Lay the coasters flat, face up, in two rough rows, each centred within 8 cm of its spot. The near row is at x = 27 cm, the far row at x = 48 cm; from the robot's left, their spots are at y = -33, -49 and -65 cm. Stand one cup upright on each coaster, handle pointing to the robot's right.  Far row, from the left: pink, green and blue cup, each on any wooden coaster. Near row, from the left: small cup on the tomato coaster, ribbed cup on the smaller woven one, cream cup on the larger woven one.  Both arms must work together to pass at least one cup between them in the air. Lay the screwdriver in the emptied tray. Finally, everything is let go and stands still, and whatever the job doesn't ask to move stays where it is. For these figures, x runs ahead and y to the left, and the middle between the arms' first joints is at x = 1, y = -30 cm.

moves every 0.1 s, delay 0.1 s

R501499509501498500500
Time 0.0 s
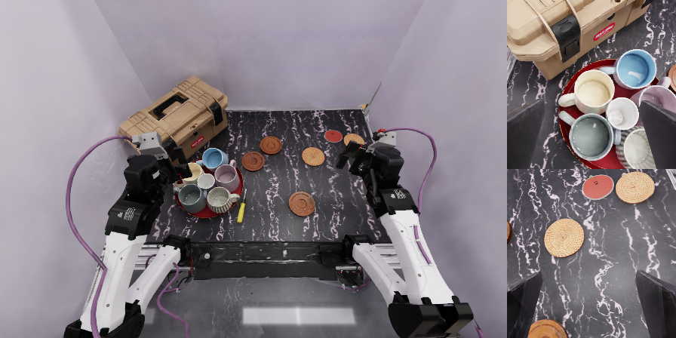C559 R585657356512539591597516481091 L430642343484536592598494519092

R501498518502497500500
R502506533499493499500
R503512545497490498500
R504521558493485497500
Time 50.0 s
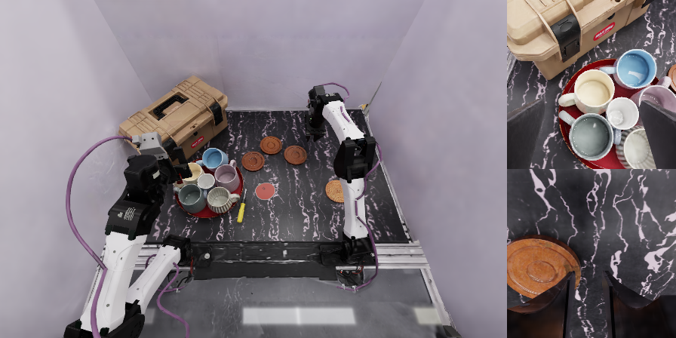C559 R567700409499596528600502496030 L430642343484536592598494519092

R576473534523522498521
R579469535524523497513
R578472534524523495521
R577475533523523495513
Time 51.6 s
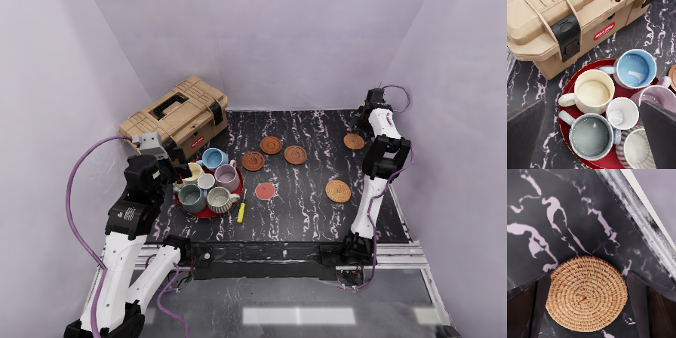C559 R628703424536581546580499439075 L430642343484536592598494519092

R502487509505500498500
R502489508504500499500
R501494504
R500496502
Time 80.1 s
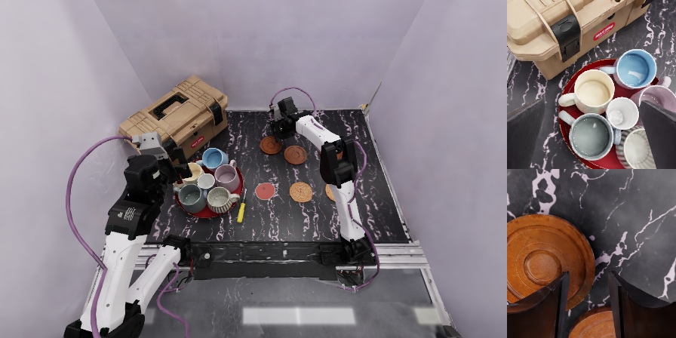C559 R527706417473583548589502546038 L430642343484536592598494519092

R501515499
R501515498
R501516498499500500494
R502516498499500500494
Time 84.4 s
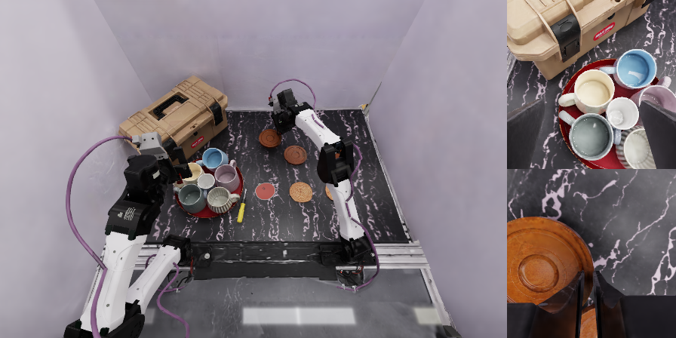C559 R526699420473583549589501546010 L430642343484536592598494519092

R501506498
R501505499
R500503500
hold
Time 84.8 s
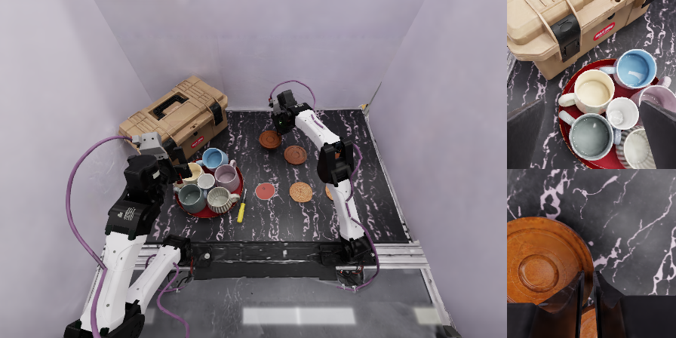C559 R526700420474584548589502546010 L430642343484536592598494519092

R492497499503498501491 L505504506499501499494
R486492499506497502491 L510507512498501498494
R477491482505494502491 L521520525494503495479
R467485466503491502491 L530531536490504493483
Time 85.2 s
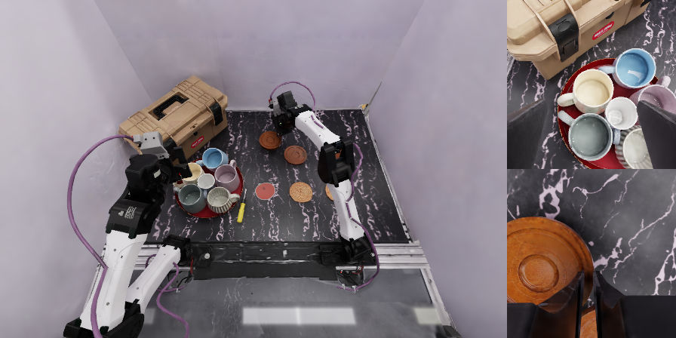C559 R526701419473584548589502546010 L431643344486538592598494518084

R466490458501489501491 L539545547486505490466
R468497460500490500491 L546555553482506489477
R480511476500493501491 L551560554481507487471
R492524489500496500491 L553558554481508487486
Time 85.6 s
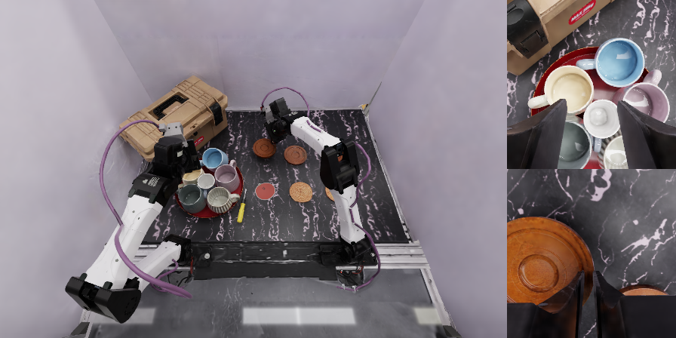C559 R517699406470584545584501554010 L441658358492555583598492515047

R497526498 L550546549484507487489
R497521501 L548528547489507486500
R496516503 L540512539495505488500
R497516503 L532506530497504490500
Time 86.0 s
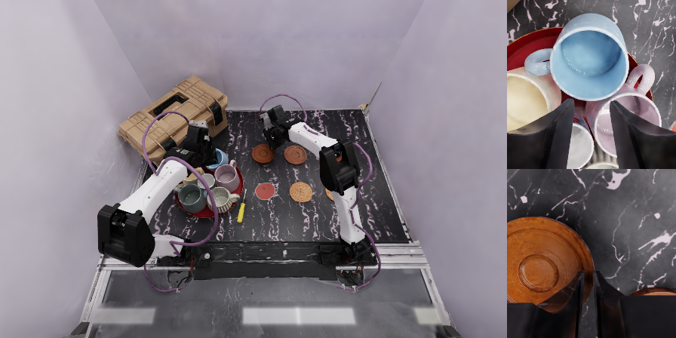C559 R516705404469584545583501555010 L453679372501574567598487512034

R498515501 L522499516500503493500
R499514500 L515493509501502494500
R499511500499499500518 L510490505503501496500
R500511499498499500518 L508490505503501496500
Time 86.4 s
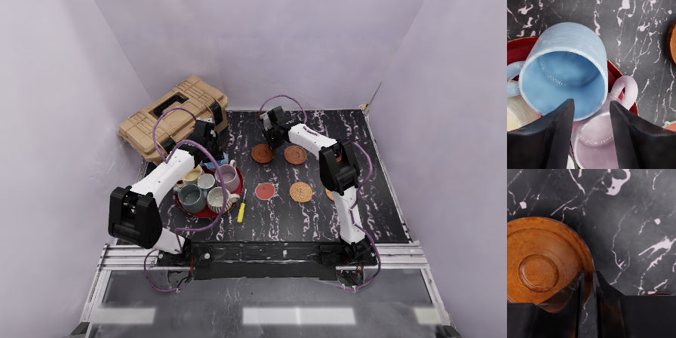C559 R516706404468583546583501555010 L458682376506576564598483511034

R500512498498499499517 L507490505503501497500
R500512497 L507491504503501497500
R500512497 L505491504502500498500
R501512497 L504493503
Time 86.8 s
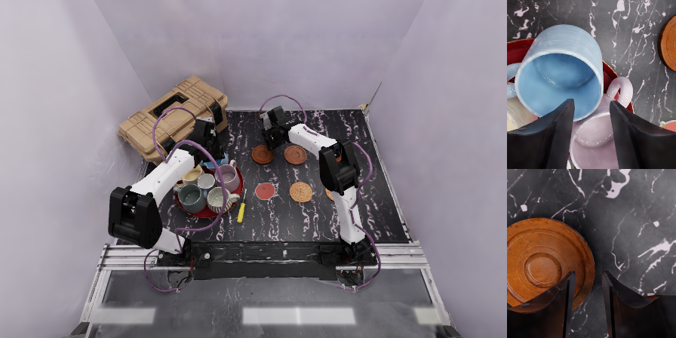C559 R515706405468582547583501555027 L459681377508575565598481510034

R501512498 L502496502
R501511498
R501510498 L499503498
R501506499 L499502498
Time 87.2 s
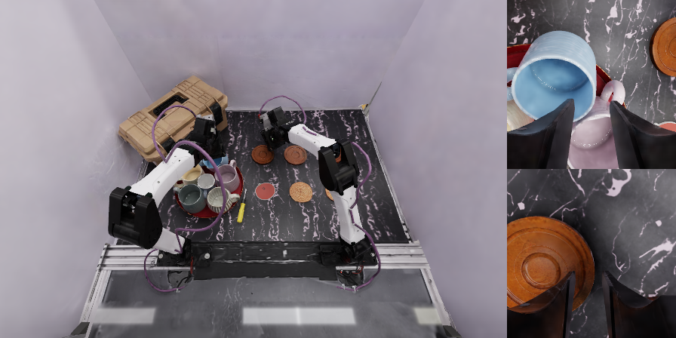C559 R516708404469583545583501556027 L460679378509574567597479510034

L499502498
L499502498
L499502498
L499502498
L499502498
L499502498
L499502498
R498493504 L503491509510502499500
R496487507 L507479519520503497500
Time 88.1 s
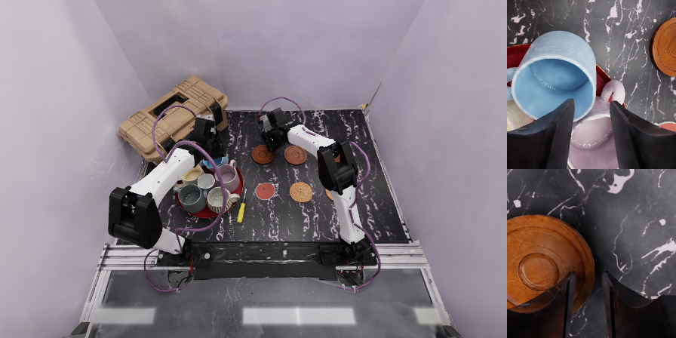C559 R516709404469584545583501556027 L460679378509574567597479510034

R495471510 L506483511523505499494
R494457510 L502488499524507501494
R499452504 L497496490518507504500
R504454497499501500500 L494501488514506505500
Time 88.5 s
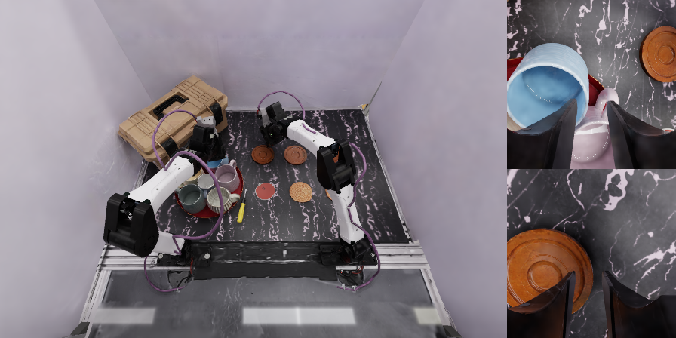C559 R514701408468582547583501556027 L462678378513564576597477503029

R513463490501503501500 L495498497510504505500
R519465488504505503500 L497497501507502504500
R533462477506509504500 L498496503506501503500
R544452472509512505500 L497496503505500502500
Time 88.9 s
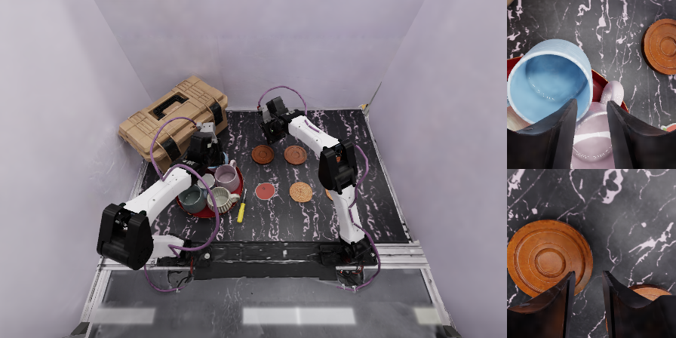C559 R518697403470585544584501555027 L461679375515559579598480497028

R555446464510515506500 L496497503504500502500
R562447459510517505500 L496498502504500502500
R565453457510519505500 L496498501503500501500
R566459455509519504500 L497498501
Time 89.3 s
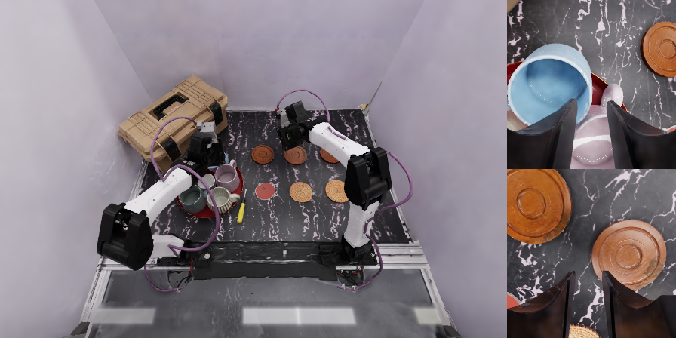C559 R534687390473583550589502545027 L461679376515558580598481496028

R565463457510519503500 L498497501
R565465457510519503500 L499498501
R565466457510519502500
R565467455509519502500
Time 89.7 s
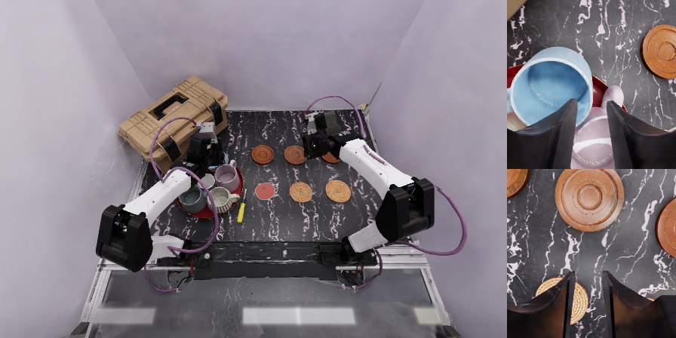C559 R554678375481578559595501530027 L461678376515556582598481495028

R566470452508518501500
R566475448505518501500
R566480445503517500500
R563482444502515500500
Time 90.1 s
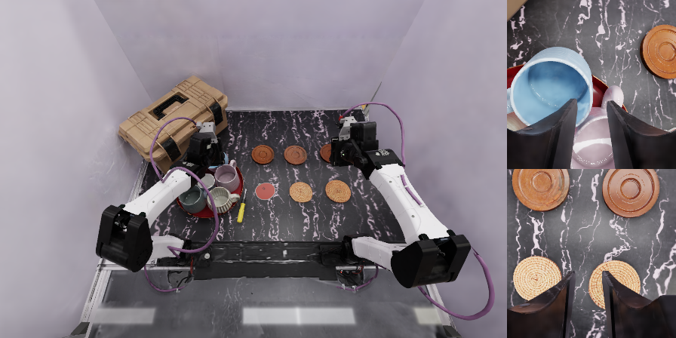C559 R576667362493570571600501509027 L461678376515556582598481495028

R553487448501511500500
R545491452500508501500
R528496463499504501500
R517500472498501502500
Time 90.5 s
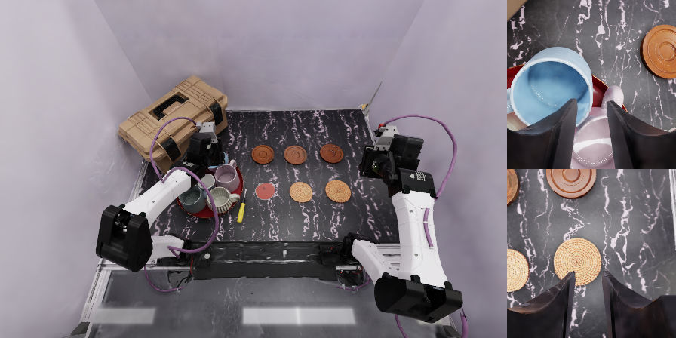C559 R596660348507566575599500490027 L461678376515556582598481495028

R503502483497497502500
R497503491498496502500
R495501495499496501500
R495500497
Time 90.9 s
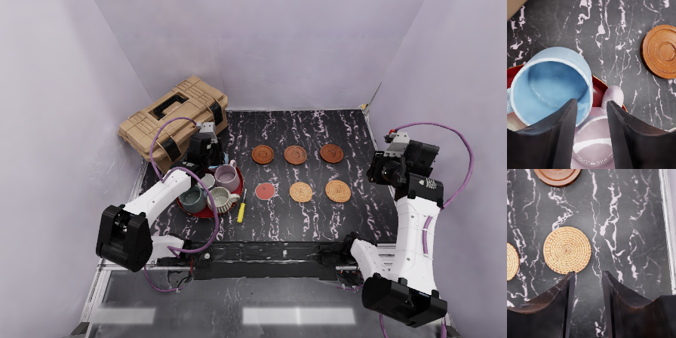C559 R599660343507568573599501489027 L461678376515556582598481495028

R496499497
R497499497
R497499498
R499499498
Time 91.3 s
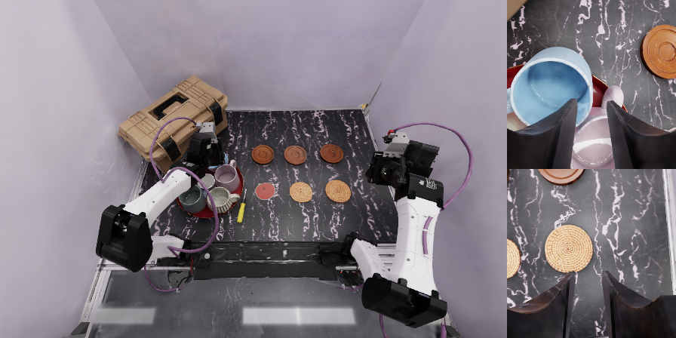C559 R598660342506568573600501491027 L461678376515556582598481495028

hold
hold
hold
hold
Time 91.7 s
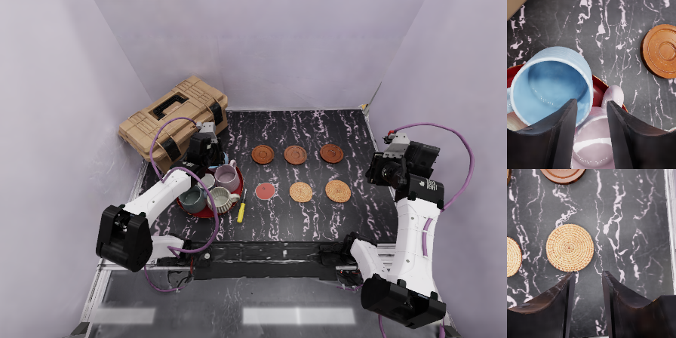C559 R598660342505568573600502492027 L461678376515556581598481495028

hold
L498503503498498500500
L497505506497497499500
L499514510497497499500
L502522515498497499500
L505529519
L506529522
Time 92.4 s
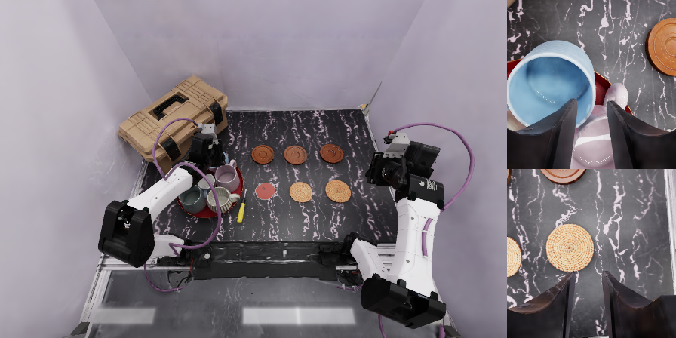C559 R598660342505568573600502491027 L461683376514560579598481497028

L505524520
L505516518503499499500
L504506515504499499500
L503501512504499499500
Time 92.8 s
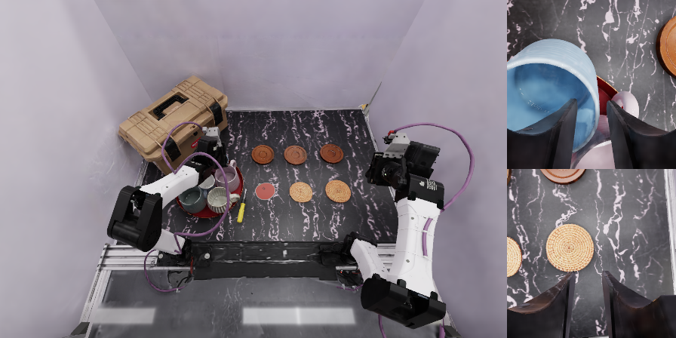C559 R598660342505568573600502491027 L462691380514561578598481498028

L501499509504499499500
L501500507
L500502506502499500482
L500503506501499500482
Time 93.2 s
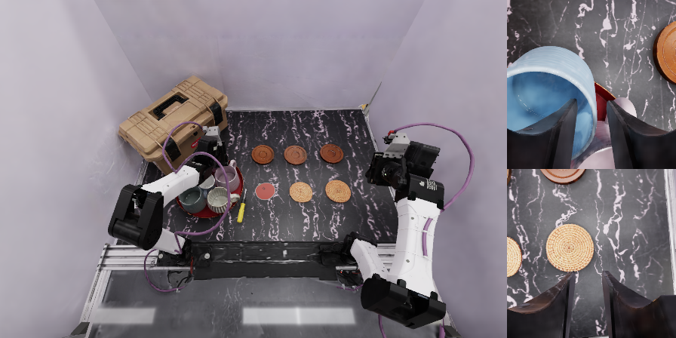C559 R598660342505568573600502491027 L463690381514559579598480497023

L500502505501499500484
L499502504
L500500503501499500492
L500500502500499500494
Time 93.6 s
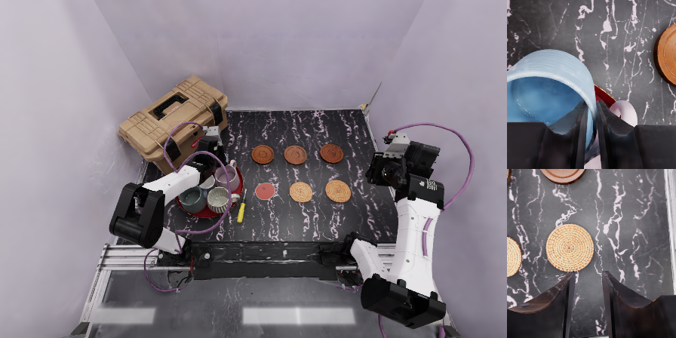C559 R598660342505568573600502491027 L463691382514559580598481497007

L500495502500499500494
L499491501500499500494
L499479501
L499467501
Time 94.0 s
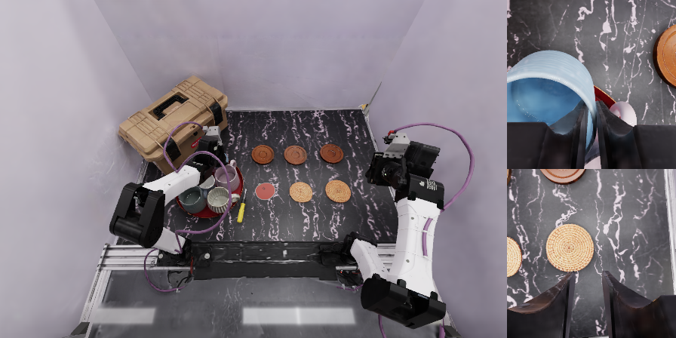C559 R598660342505568573600502491027 L463691382514558580598480497007

L500450501
L500434502
L500426502504499499495
L499423502506499499495
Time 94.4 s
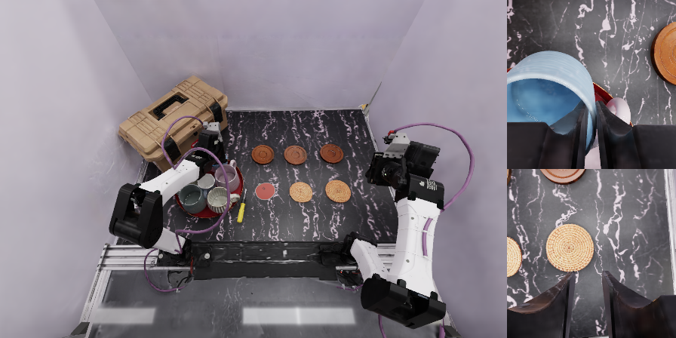C559 R598660342505568573600502491027 L463686382513563576598482499006

L499433502507499499495
L498444502507499499495
L498456503507500499495
L498461503508500499495
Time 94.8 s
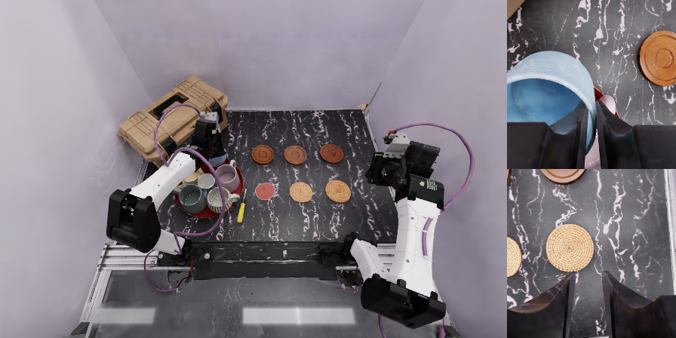C559 R598660342505568573600502491027 L463675381512565575598482499006

L500461505510500498495
L501459508511500498495
L501457509512500498495
L501457509512500497495
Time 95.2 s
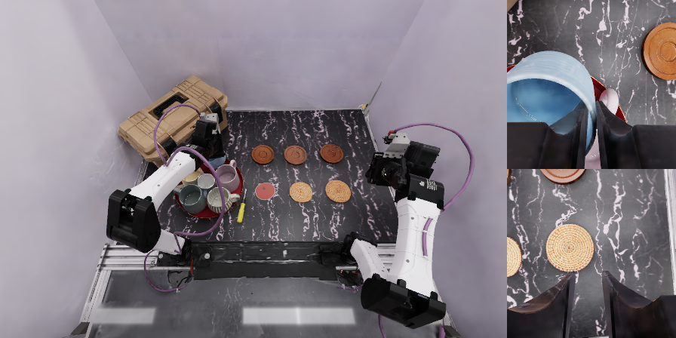C559 R598660342505568573600502491027 L463676380512567573598483500006

L501459509512500498495
L501469507510500498495
L500484505505500500495
L500499504
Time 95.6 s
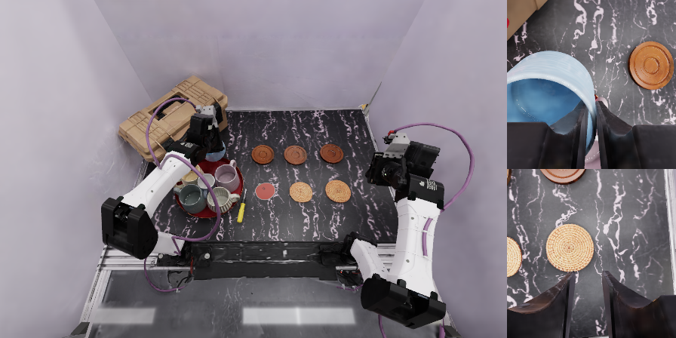C559 R598660342505568573600502491027 L463665382514559580598480498006

L500506503
L501507503
L501506503
L501506503
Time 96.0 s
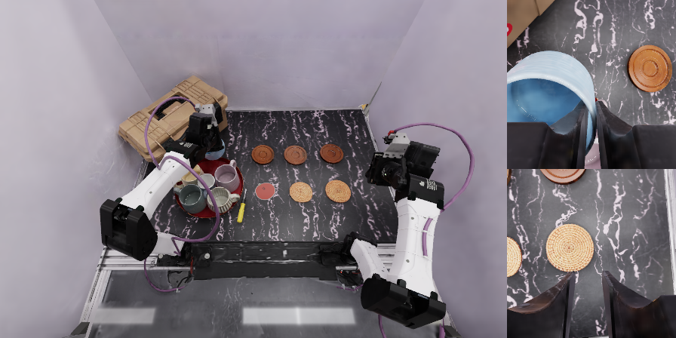C559 R598660342505568573600502491027 L463664382513558580598480498006

L501505502
L501502502
hold
L500498501
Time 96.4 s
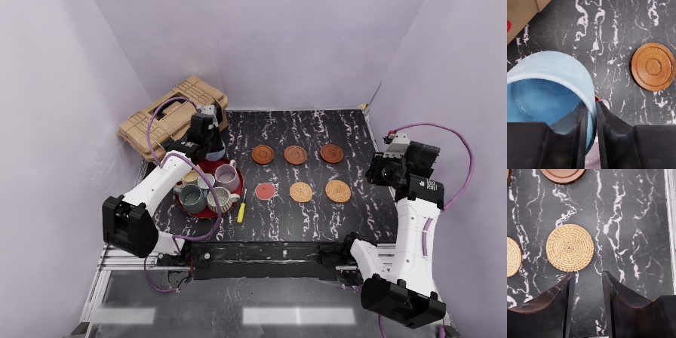C559 R598660342505568573600502491027 L463666382513560579598481498006

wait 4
L505498495500503500495
L509497490499507500495
L519493478497516501495
L528490467495523501495
L541487449492534503495
L550485435490542503495
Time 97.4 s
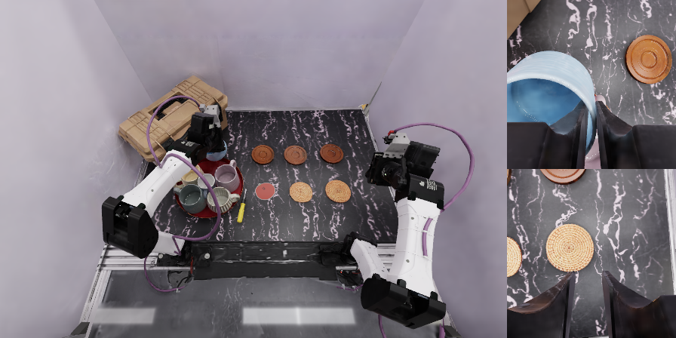C559 R598660342505568573600502491027 L467665380520561577598483488006

L555488425489548505495
L556495420488551507495
L554502417487552509495
L552507415486552511495
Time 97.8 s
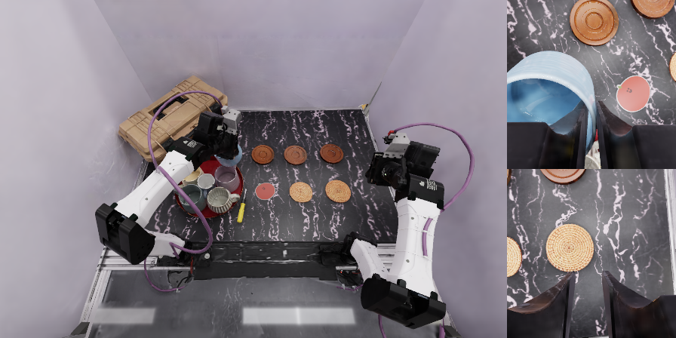C559 R598660342505568573600502491027 L484659364546566559585485450006

L550509415487552512495
L548514417487551514495
L546520418489551515495
L543522420490549516495
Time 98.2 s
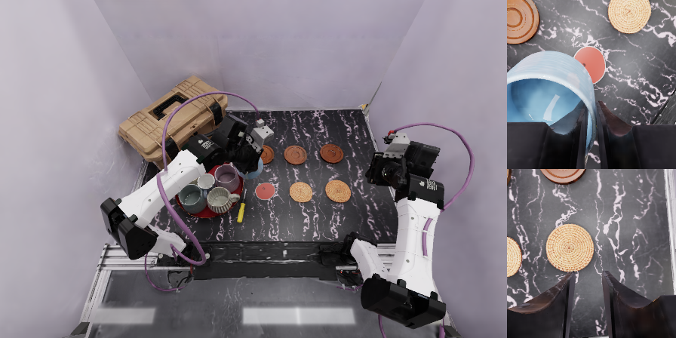C559 R598660342505568573600502491027 L504658342562575525548490413006

L536536425492546516495
L529549429493542515495
L520564436493537515495
L514573442493533515495
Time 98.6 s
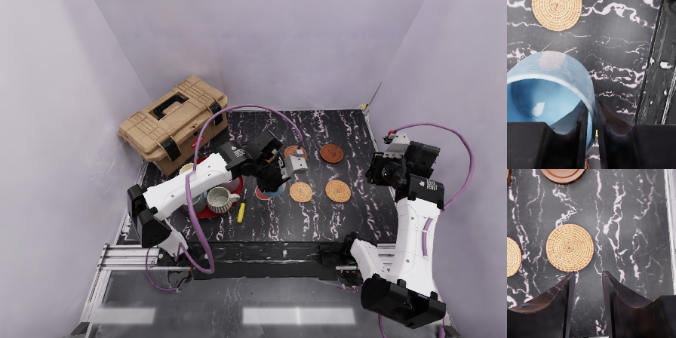C559 R598660342505568573600502491027 L518664326559581502512494401006

L508575452493527514495
L505571459494522512495
L499558469494515508495
L495546477494510505495
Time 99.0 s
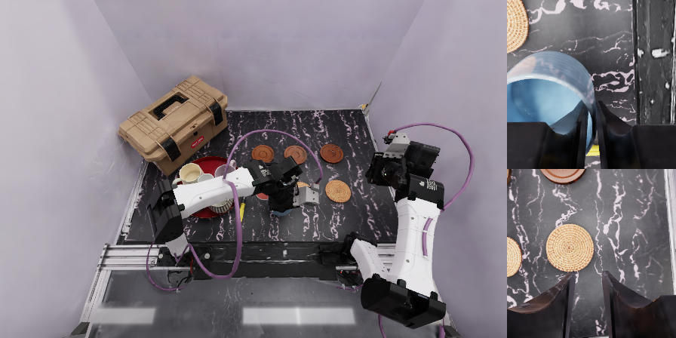C559 R598660342505568573600502491027 L525683315549586488487493401006

L491537482494506504495
L489534484493504505495
L487528483493503505495
L485524482492503506495
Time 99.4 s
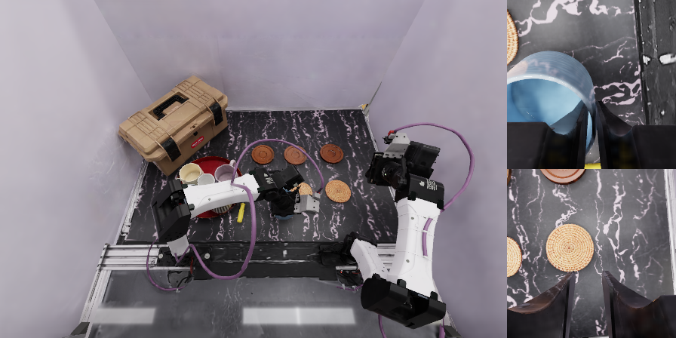C559 R598660342505568573600502491027 L527691315549586487482495402006

L483519481492503507495
L482517481492503507495
L482517481491503507495
L481517480491503508495
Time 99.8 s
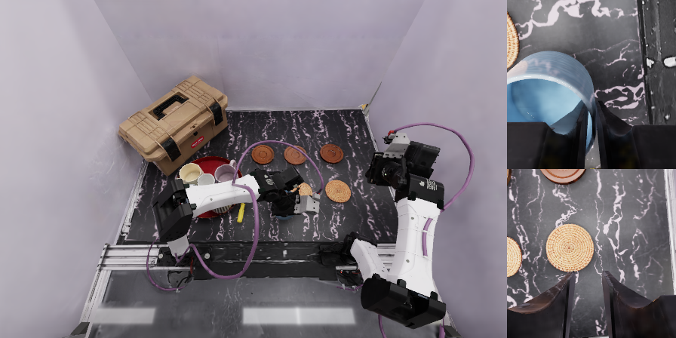C559 R598660342505568573600502491027 L527692315550586487482496402006

L482515482492502507495
L486510485493501506495
L490506490496501504495
L494502494497500503495
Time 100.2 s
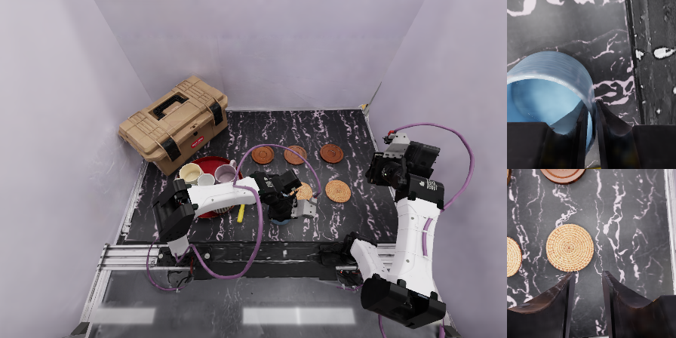C559 R598660342505568573600502491027 L524695311546587481481489402006

L497500497
hold
hold
hold
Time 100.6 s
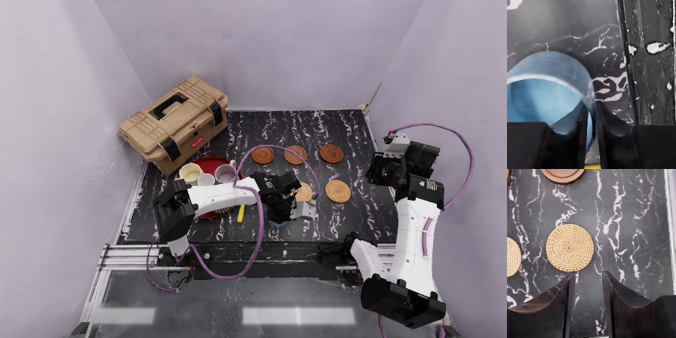C559 R598660342505568573600502491027 L522696310544587479480487403006

L501499501
L501499501
L501499501
L501499501
L501499501
L501499501
L501499502
L503503502
L504507502
L504510502
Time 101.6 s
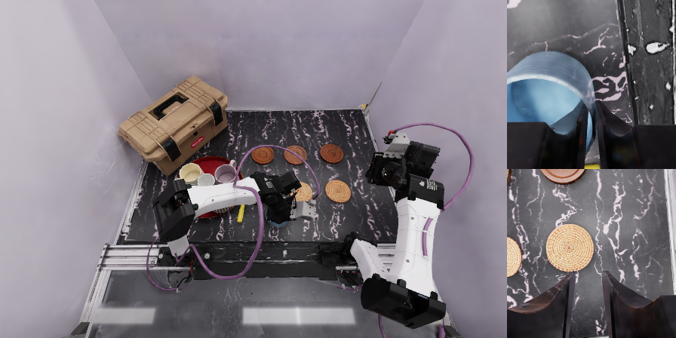C559 R598660342505568573600502491027 L522696310544588479481487403006

L504513502
L504512502
L502512501
L500510500501500500514
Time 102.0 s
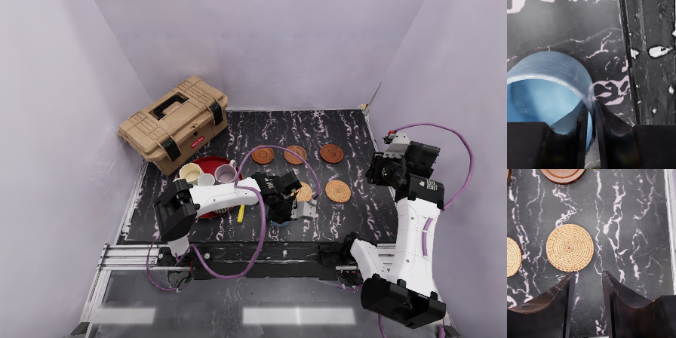C559 R598660342505568573600502491027 L524697310545587480481487403006

L499510500
L498510500500500501506
L494512499500500503495
L493511498499500504525
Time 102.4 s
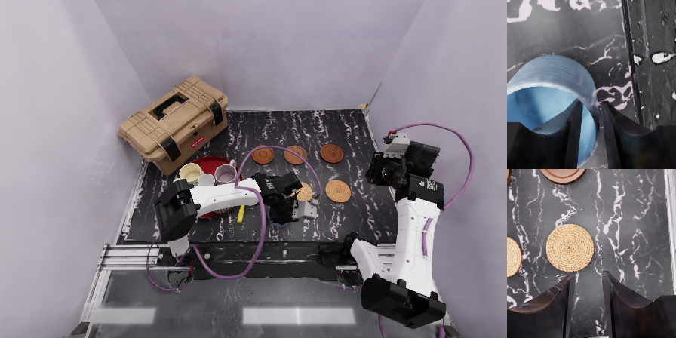C559 R598660342505568573600502491027 L525697311547586481480489403016

L494508499499500503529
L497497501500500502521
L497488502
L498470503
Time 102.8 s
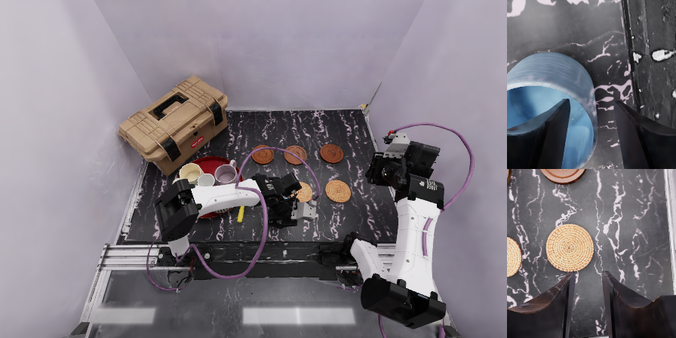C559 R598660342505568573600502491027 L524698310545587480480488403042

L499453506
R493502500498498500500 L499438511
R486504499497495500500 L492436514501500501500
R471509496494490499500 L469454520502500504500
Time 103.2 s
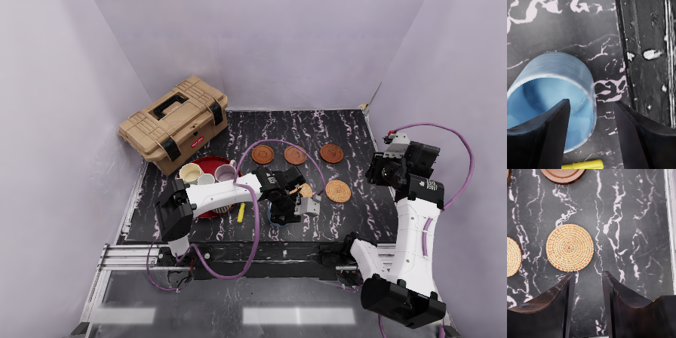C559 R597660342504568573600501493027 L526685312546586480480489403042

R458514493491485499500 L451470528502500506500
R442522488487479497505 L430487536504500508500
R434529483483477496505 L420491541505501508500
R430533480481476494507 L414494542507502508500
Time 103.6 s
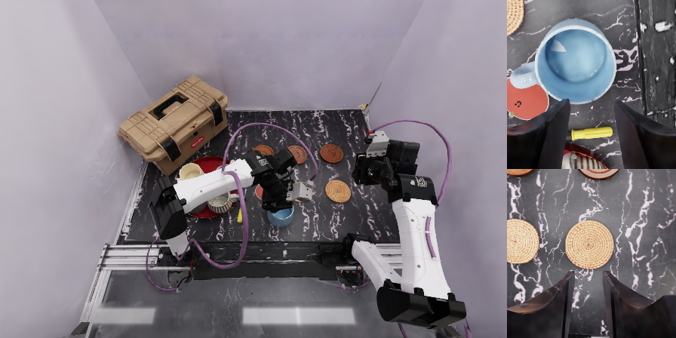C559 R584662343492570571599498513030 L515681321543589483483490402042

R431537479480477492500 L414496543507503508500
R433539480480478489505 L415498543508504509500
R434537481482478488500 L416499542507505509500
R436532481484478486500 L416499541507506509500
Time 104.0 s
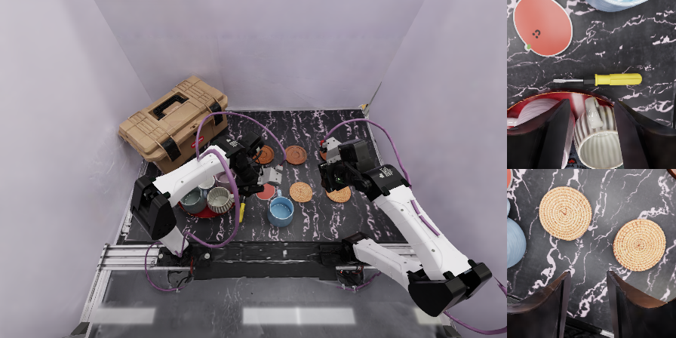C559 R558671338477582552589496546037 L491681337537592490487494401042

R437527484487478486500 L417499540507506509500
R443517488492480488500 L417499539507507509500
R450515490494482489500 L418500538506507510500
R465510492496487492500 L419501539506507510500
